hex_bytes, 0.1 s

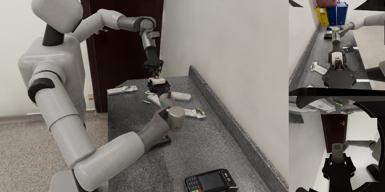R 59 460 792, -21 -3 98, -98 0 -21, 49. L 55 424 786, 17 54 -83, -98 0 -20, 9. Camera 666, 0 56 83, 100 -1 0

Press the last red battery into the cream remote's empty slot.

800800800800800800972800800800800800800AA6
